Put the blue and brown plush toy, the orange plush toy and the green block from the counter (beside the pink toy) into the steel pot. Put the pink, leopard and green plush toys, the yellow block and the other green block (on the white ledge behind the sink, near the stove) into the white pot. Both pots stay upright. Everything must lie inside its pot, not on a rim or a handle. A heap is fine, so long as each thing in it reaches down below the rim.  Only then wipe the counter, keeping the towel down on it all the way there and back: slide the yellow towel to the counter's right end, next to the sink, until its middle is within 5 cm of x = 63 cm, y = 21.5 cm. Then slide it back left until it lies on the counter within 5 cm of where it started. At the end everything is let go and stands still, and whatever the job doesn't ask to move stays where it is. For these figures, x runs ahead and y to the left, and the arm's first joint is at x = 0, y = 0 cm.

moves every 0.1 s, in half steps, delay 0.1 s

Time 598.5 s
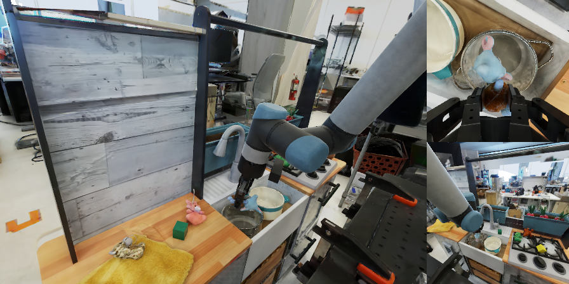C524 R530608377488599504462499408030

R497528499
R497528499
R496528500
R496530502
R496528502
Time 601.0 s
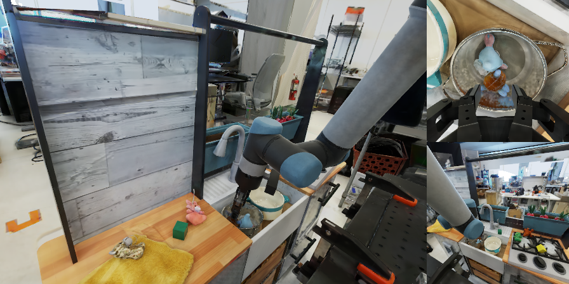C524 R529613377488599505462500408044

R472436478497532499500
R458440465496546497507
R455440462496546497507
R451440459496546497507
R448440457496546497500
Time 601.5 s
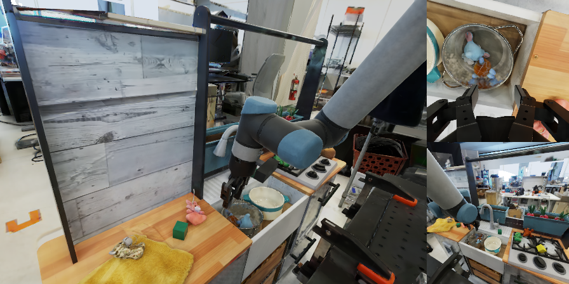C524 R522601371490599505439498421051

R464460473497530499500
R483478488500512500500
R499494503
R498496501
R499496503
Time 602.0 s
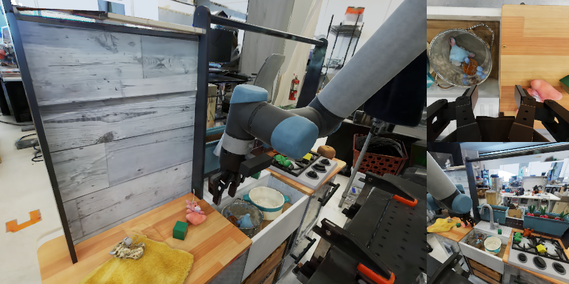C524 R517595367492600505427498432052

R499496503
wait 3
R497498499500502500500
R490498494498508501500
R480496486497518499500
R467494478496528500500
R457492472495536498500
R452492466493542499500
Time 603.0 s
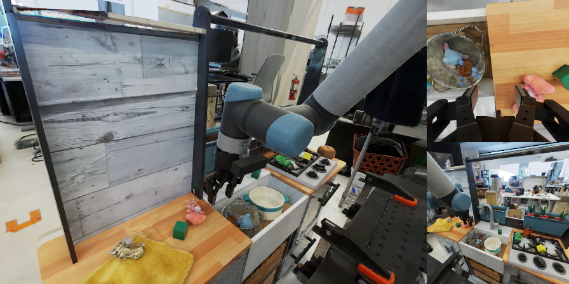C524 R513594364493600504419497442052

R447492459494546496500
R445492456494550496500
R443492452494552496500
R447494450494552496500
R448494450496550495500
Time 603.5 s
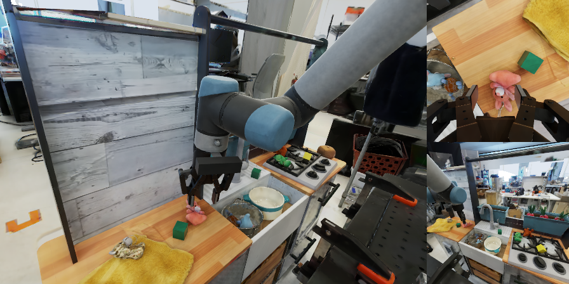C524 R501591355496600502403497476052

R454494451496546495500
R457496454496540495500
R467498460496534495500
R473500469498526496500
R486502480499516498500
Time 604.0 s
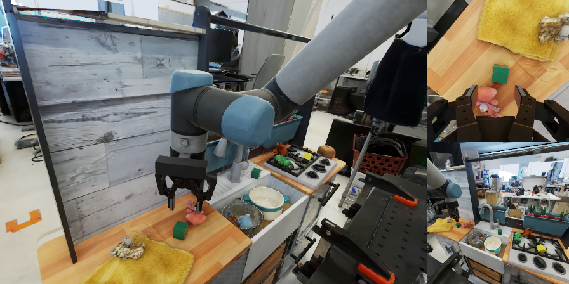C524 R491588346499600500400499508052

R493506490499506498500
R500506496
R500506496
R500506496
R500506496
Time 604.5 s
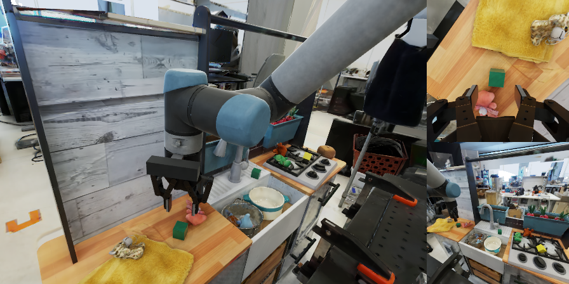C524 R490588344500600500401500513052

R501504497
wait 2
R502512499500502500500
R500524500500504500500
R500532500500510500500
R500532500500512500500
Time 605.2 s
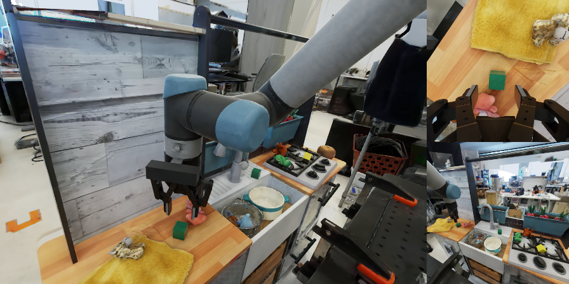C524 R490592344500600500401500515052

R500530500500512500500
R499528503500512500500
R497528504500508500500
R497528504501506502500
R499530503
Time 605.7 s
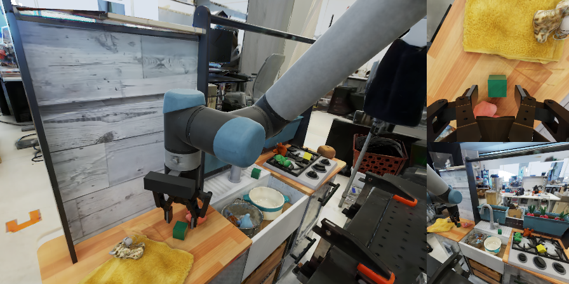C524 R490599344500600499403500523052

R499530503
R501526502
R499520503
R499514503
R499510503
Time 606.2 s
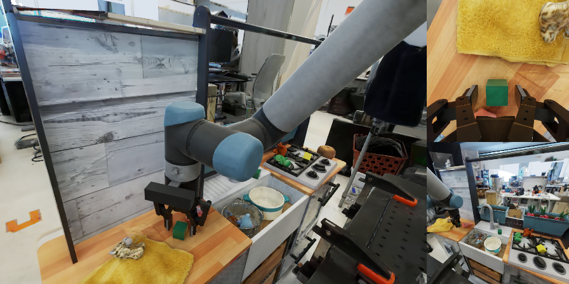C524 R490604344500600500403500523052

R499504503500500500460
R499500503500500500460
R499498503500500500460
R499498503500500500465
R499498503500500500473
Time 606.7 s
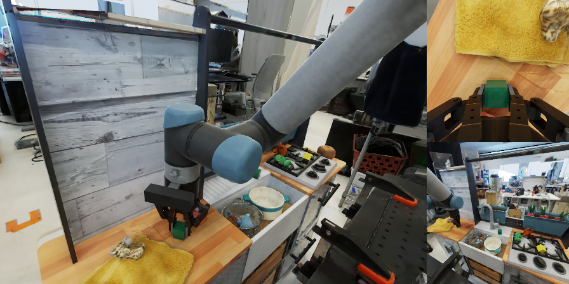C524 R490604344500600500403500523028

R501496502500500500473
R500496500500500500473
R500494500
R498484501
R499474503
R499464503
R500458500
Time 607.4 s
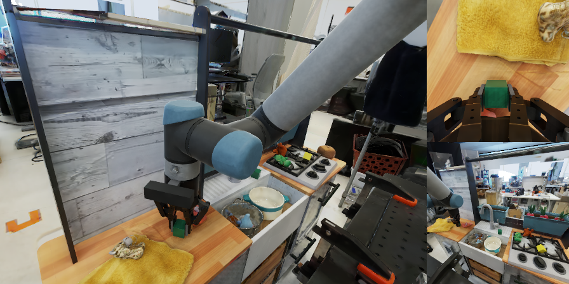C524 R490601344500600499403500523028

R521444512492486502490
R543430524486472503490
R564420535479460503490
R567418536479460503490
R576420541486474503490
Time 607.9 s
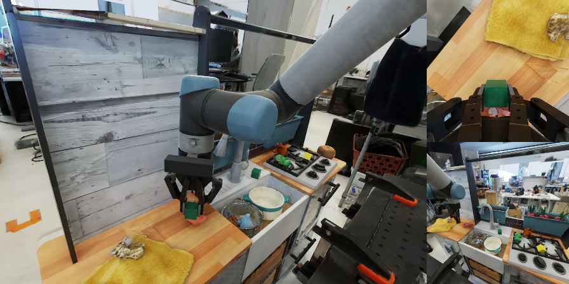C524 R499588349500599488400500503027

R578420544494488501490
R553448530
R522474514
R503496501
R502496499
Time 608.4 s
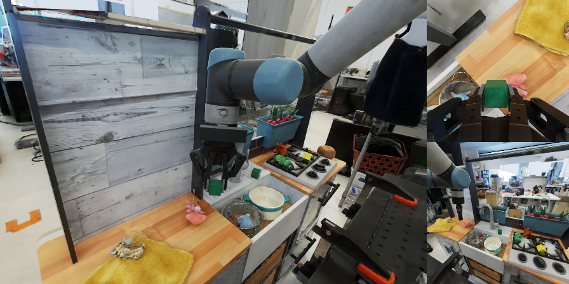C524 R509578354500599486400500498027

hold
hold
R527536523
R592618564
R656688590
R654676573
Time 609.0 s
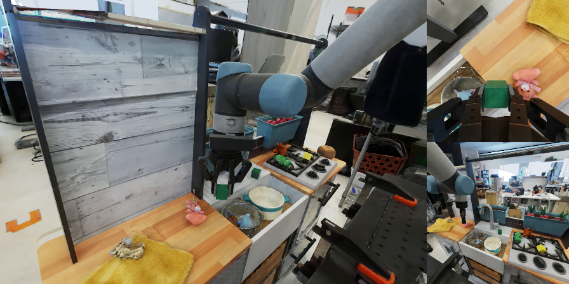C524 R522594363500599486400500498027

R587598533
R526530507
R502504499
R502504499
R501504497
R502504499
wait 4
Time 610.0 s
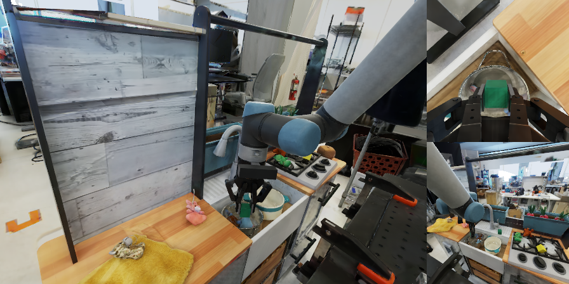C524 R533606368500599486400500498027

R500510500
R498520501
R498528501
R498528501
R498528501
R496528502
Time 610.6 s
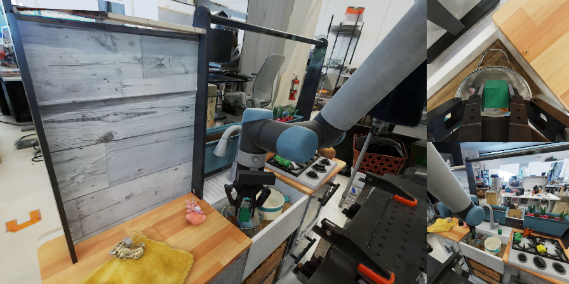C524 R533612368500599486400500498027

R496528502
R496528500
R497528499
R497528499
R498526501
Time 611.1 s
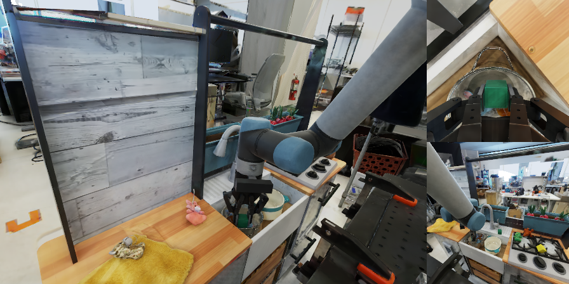C524 R533618368500599486400500498027

R498526501
R498524501
R498522501
R498516501
R498514501
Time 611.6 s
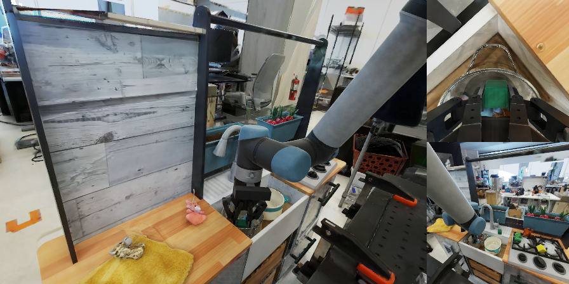C524 R533623368500599486400500498027

R498508501500500500514
R498504501500500500507
R498498501500500500507
R500496500
R500484500
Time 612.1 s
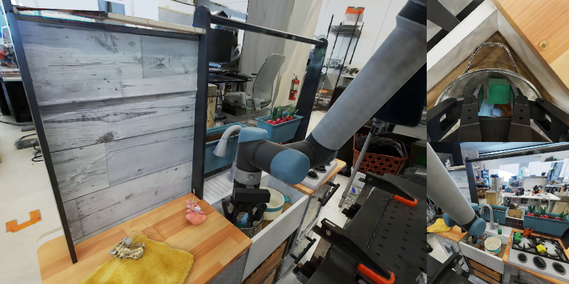C524 R533624368501599485400500498035

R500472500
R498452501
R498442501
R498434501
R498434501
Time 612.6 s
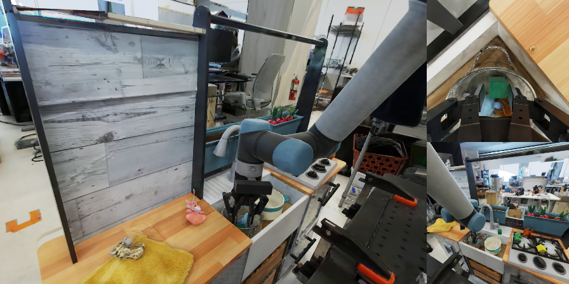C524 R533615368501599485400500498035

R522426509507484501522
R545418518513468503522
R570412525518458505521
R575410530518458505509
R552440519513474503500
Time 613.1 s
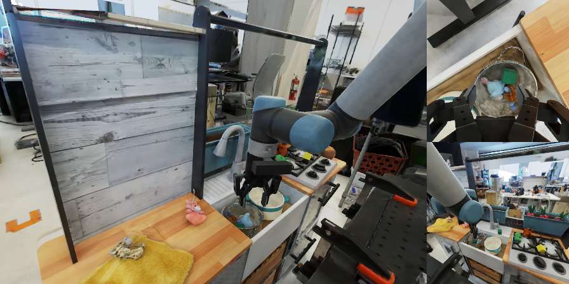C524 R543598371501600494403499476057

R521472510505488502500
R499496503
hold
hold
hold
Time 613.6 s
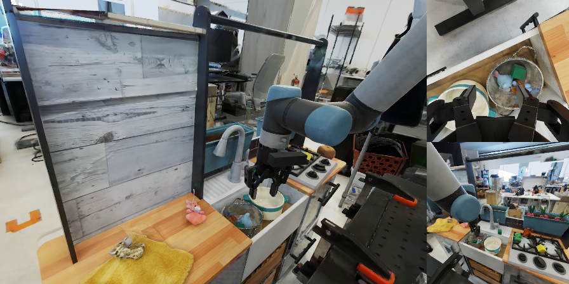C524 R545595373500600496404499471057

R503496521
R514490573500498500500
R534482646503496501500
R560472709503494501500
R591464745503494501500
R621454755502494499500
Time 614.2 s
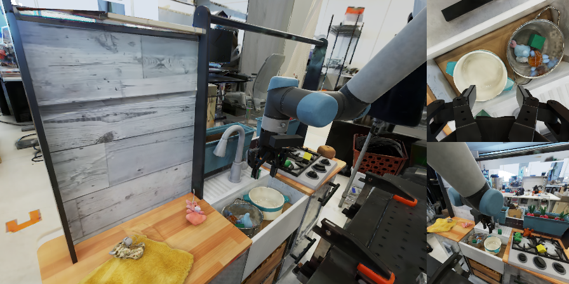C524 R555590406500600498405499468057

R642448740502494499500
R647448704502494499500
R630454655
R592472595500496500500
R544490541
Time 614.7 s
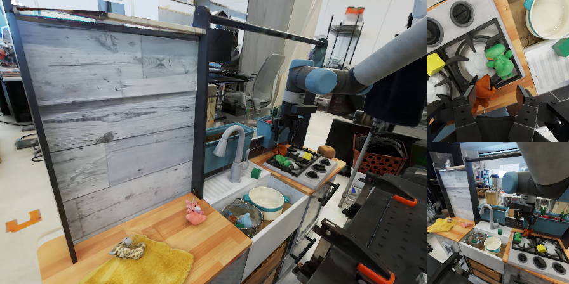C524 R584578449500600500406500465057

R511502508
R499504498
R499504498
R499504498
R499504498
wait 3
R500512500503502501500
R498522501505502502500
R499530498511506504500
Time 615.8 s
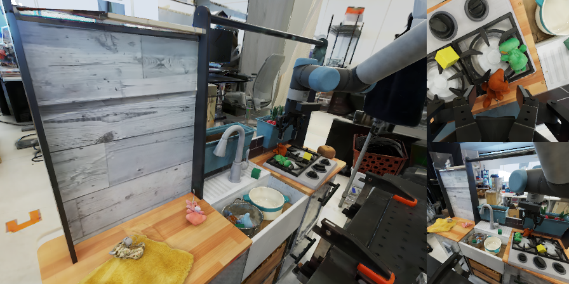C524 R585580450500600501406500465057

R498530496513506505500
R499532494516508505500
R501526497516508505500
R502526499511506504500
R501526502506504504500
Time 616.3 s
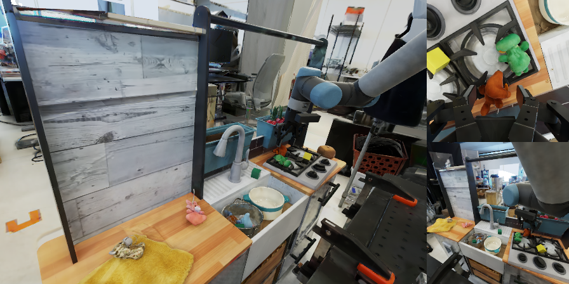C524 R584586449497599511405500469057

R499528503
R500528504
R502526504
R502520504
R502514504
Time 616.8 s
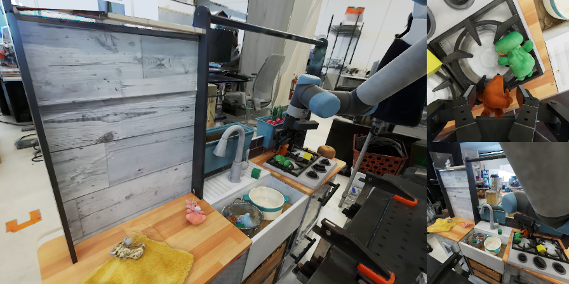C524 R584593449496599512405500470057

R502508504
R502504504502500499460
R501500502502500499460
R501498502500500500460
R500498500500502500460
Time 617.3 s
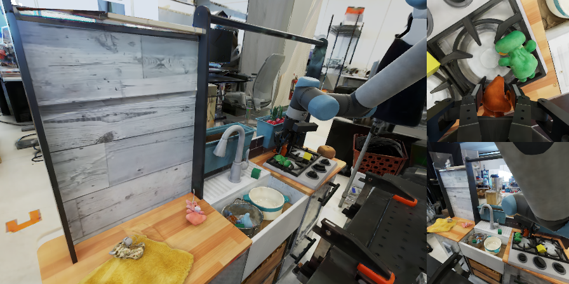C524 R584594450496599513405500470033

R500496500500502500474
R503496501500500500475
R500494500500500500475
R501492502
R500482500
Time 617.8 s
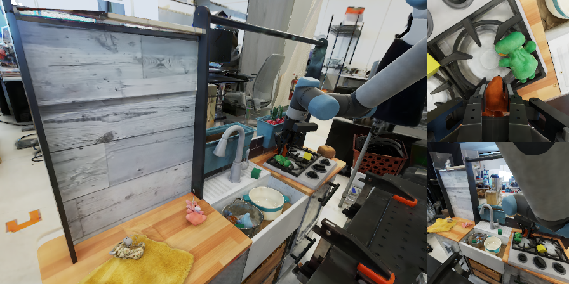C524 R584594449496599513404500471025

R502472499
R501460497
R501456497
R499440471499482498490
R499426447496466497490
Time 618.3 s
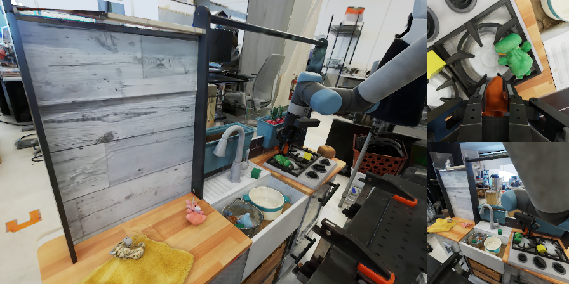C524 R585588448496599512405500469025

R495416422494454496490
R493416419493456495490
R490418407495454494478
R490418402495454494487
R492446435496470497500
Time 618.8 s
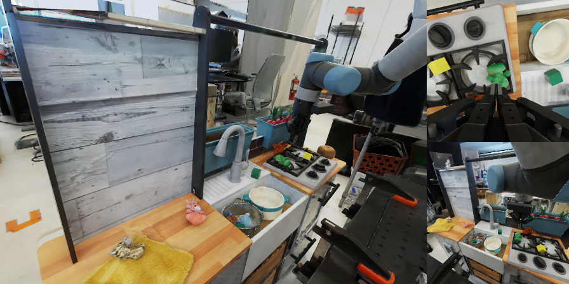C524 R584572431497600506420501441002

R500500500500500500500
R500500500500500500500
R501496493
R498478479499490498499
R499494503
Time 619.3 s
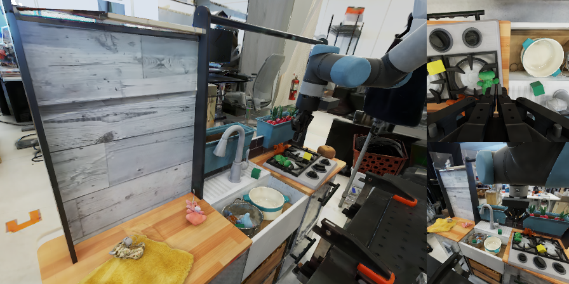C524 R583568425497600505425501433001

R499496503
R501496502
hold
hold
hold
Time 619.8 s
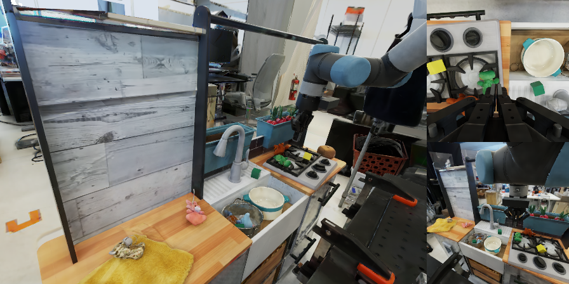C524 R583568425497600505426501433001

hold
R498500510505514506540
R498504519509528513540
R499508525512540516540
R500514522512540516536
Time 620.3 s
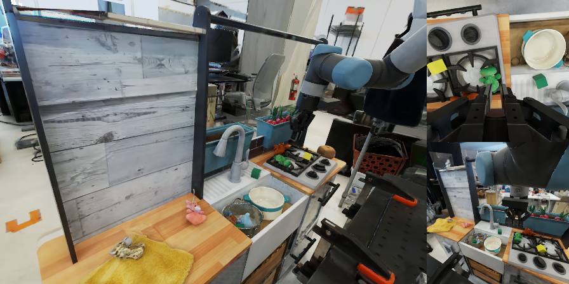C524 R583568428492599510417499444026

R500518522512540516524
R499522521512540516512
R500522522512540516500
R501524520512540514500
R502524521511538517500
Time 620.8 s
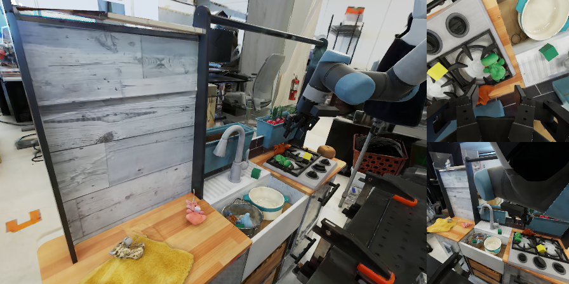C524 R582571433486596525404493472050

R501526520511538517500
R502520513506524513500
R501520511506524508500
R501518511506524508500
R500520513507526510500
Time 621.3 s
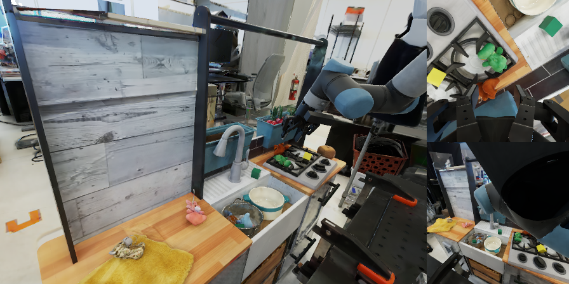C524 R582574438484592535401485493050

R501518511505522511500
R500520509504520509500
R500518509506522508500
R499518507505518506500
R501516506505516506500
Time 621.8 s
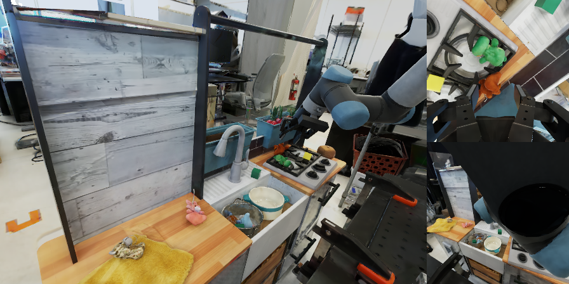C524 R582576440484589543403478509050

R501516506504516507500
R500514504504516507500
R498514505503514505500
R497514504503510505500
R497512504502510504500
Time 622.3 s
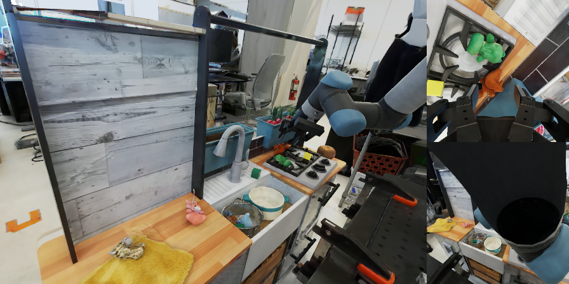C524 R582578442485587547405473518050

R499510503502508504500
R501510502501508502500
R501512502502506504500
R499510503502506504500
R499510503502506504500
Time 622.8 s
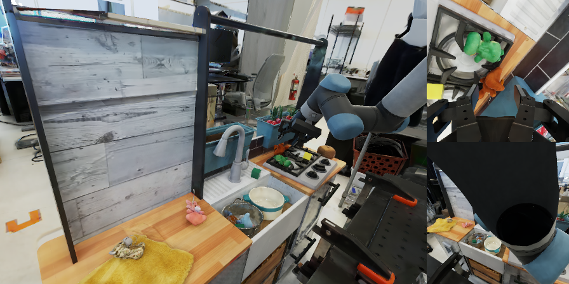C524 R582579443485585550407470523050

R499510503501508502500
R499510503501508502500
R499510503502508504500
R499510503502506504500
R499510503502506504500
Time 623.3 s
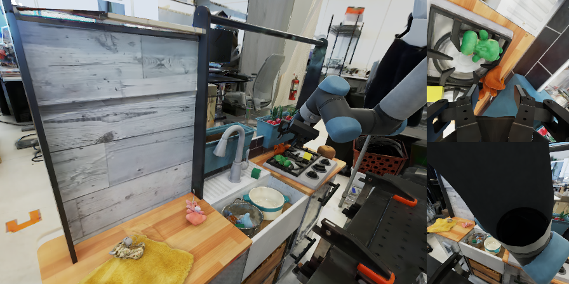C524 R582580444486584552409468528050

R499510503501506502500
R499510503504508503500
R498508501503506501500
R499508498
R498508496
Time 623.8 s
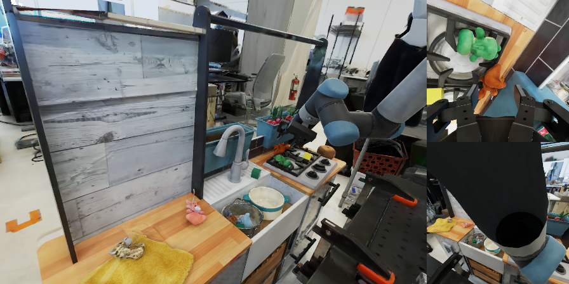C524 R582581445488583554411467531050

R499506498
R499506498
R499504498
hold
hold
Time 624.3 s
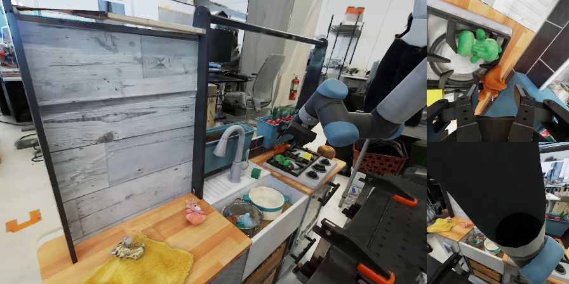C524 R582581445488583554411467531050

hold
R498510505
R499518512
R499526516
R501524515498500501500
R501516511
R502514513
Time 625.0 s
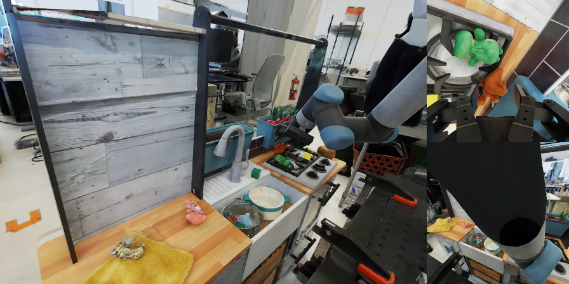C524 R582586447487584553411467531050

R504514512
R504516512
R503514510
R501514511
R501514511
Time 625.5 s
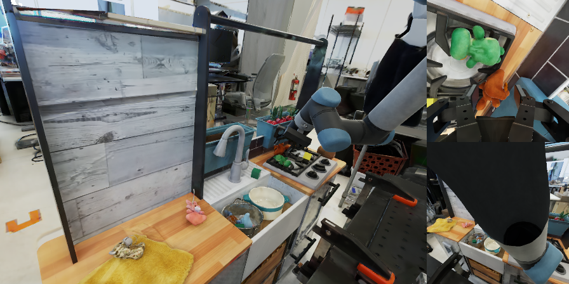C524 R582589449487584553411466531050

R502512508
R502510508
R502510508
R502508508
R501508506
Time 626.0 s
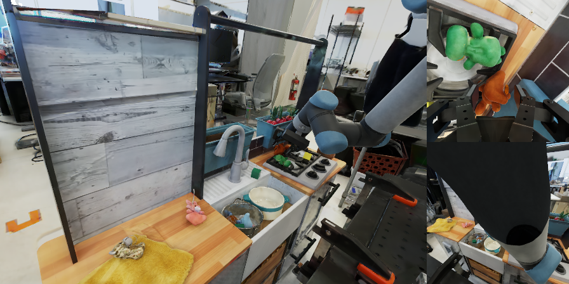C524 R582591451487584553411466531050

R500506504
R500508504
R500506504
R500506504
R500504504
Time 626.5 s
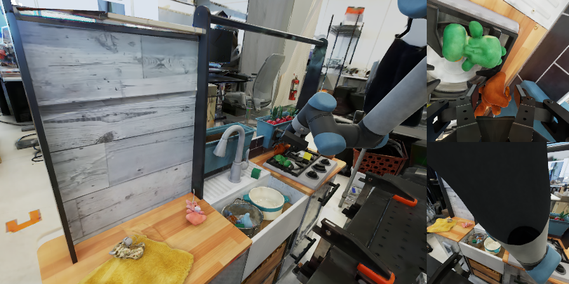C524 R582593452487584553411466531050

R500504504
R500504504
R499506503
R501506502
R499506503
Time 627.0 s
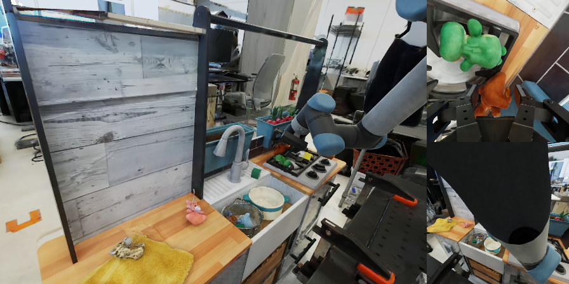C524 R581594453487584553411466531050

R500504504
R500504504
R501502502500500500460
R501500502500500500460
R501498502500500500460
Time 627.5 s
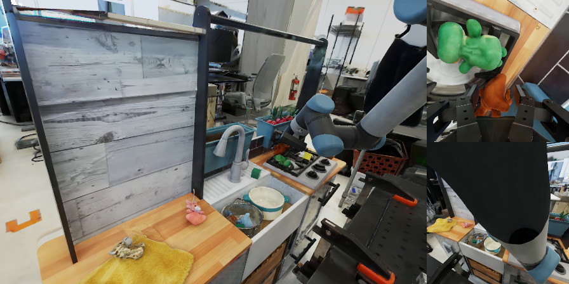C524 R581595453487584553411466531034

R502498499500500500466
R502498499500500500475
R502498499501500502475
R501496502501500502475
R501496502
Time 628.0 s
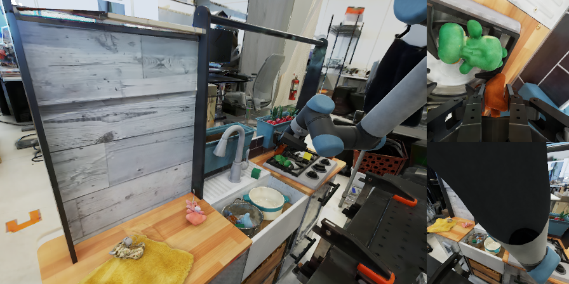C524 R581595453487583553411466531026

hold
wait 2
R502484495
R505470488
R507454483
R508450480
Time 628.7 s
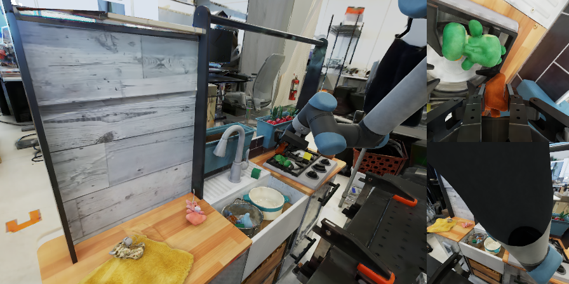C524 R582591452487583553411466531026

R504448467495486494490
R499446452488470488490
R495444440483460484490
R494444434483460484490
R496446428485460483490
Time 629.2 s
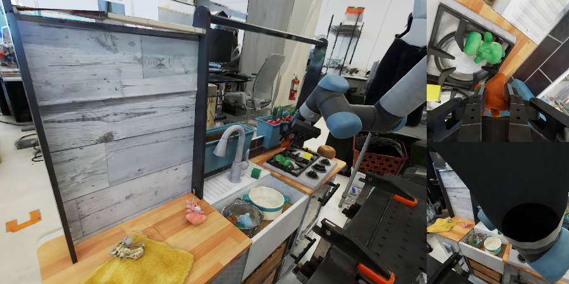C524 R582578441484589543404475515026

R493444423486458485490
R495466449491474491490
R495484476496488495490
hold
R496502497
